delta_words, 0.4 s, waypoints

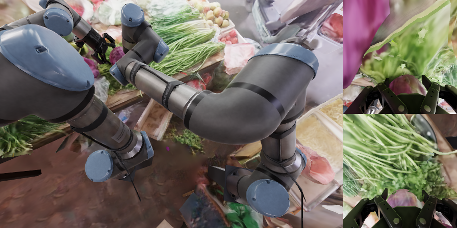R -258 626 476, -36 93 11, -31 -1 -95, 88. L -344 622 503, 40 91 -13, 31 0 95, 87. Camera 766, -6 96 28, 100 6 0

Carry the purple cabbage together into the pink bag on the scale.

R left 1 down 1 away 1 tipaway 0 close 29 L right 1 down 3 close 30
